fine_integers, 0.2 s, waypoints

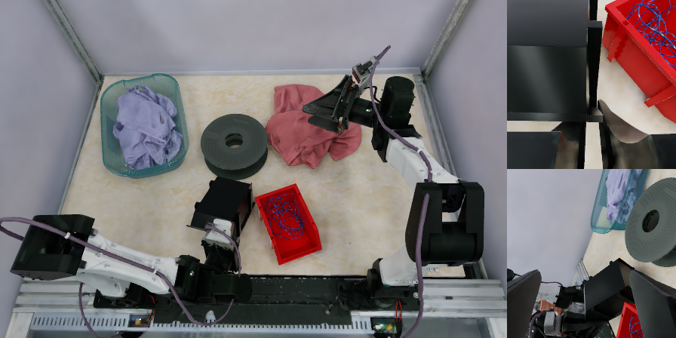R 374 -139 266, 45 89 -9, 33 -26 -91, 87. L 125 51 81, 91 -27 -32, -25 -96 11, 10. Camera -166 -35 942, 49 4 -87, 1 -100 -4
37388,-13907,26570,-17040,370,-6760,8679,12504,5057,8076,23636,-2089,16738,979

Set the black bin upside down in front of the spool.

37383,-13907,26557,-17044,377,-6751,8780,12667,5910,7160,23810,-2794,17362,0
